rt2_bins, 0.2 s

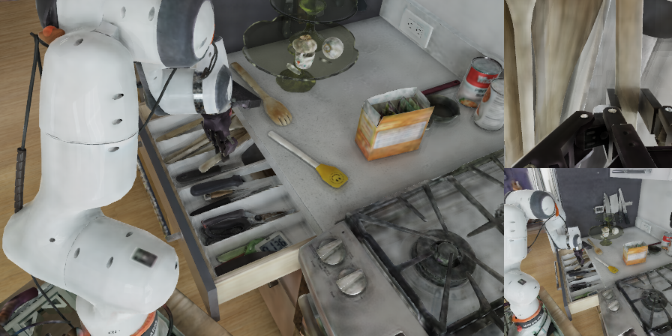R 477 212 -101, 1 -10 -100, -20 -97 9, 21. Camera -99 -367 762, 51 42 -75, 65 -76 1

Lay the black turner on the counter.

0 130 136 130 128 128 119 255
